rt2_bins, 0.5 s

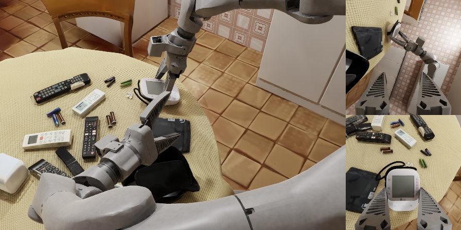R 685 -107 43, 22 26 -94, 79 -62 1, 109. L 480 67 203, 12 -98 -16, 35 -11 93, 119. Camera 90 507 865, 44 -50 -75, -75 -66 0

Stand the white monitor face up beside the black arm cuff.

0 128 128 125 128 128 128 108 128 128 128 128 128 128 0
